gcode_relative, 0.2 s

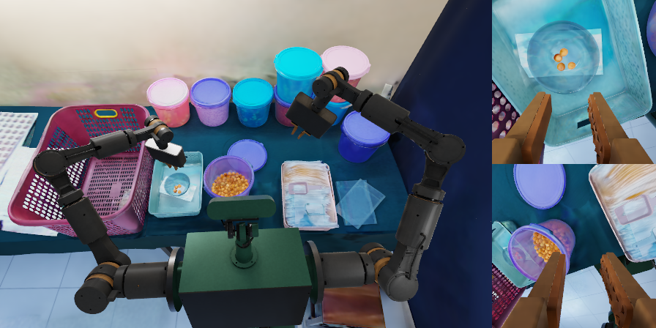R 455 -209 403, 10 25 -96, -57 -78 -26, 20. L 466 283 209, 1 0 -100, -41 -91 -1, 21. Camera -149 -7 1153, 54 -2 -84, -5 -100 -1

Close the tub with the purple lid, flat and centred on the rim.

T1 G91 G1 X5.6 Y1.3 Z-4.7 A0.1 B-0.2 C-0.8 S19.7
T2 G91 G1 X0.0 Y0.0 Z0.0 A0.0 B0.0 C0.0 S21.9
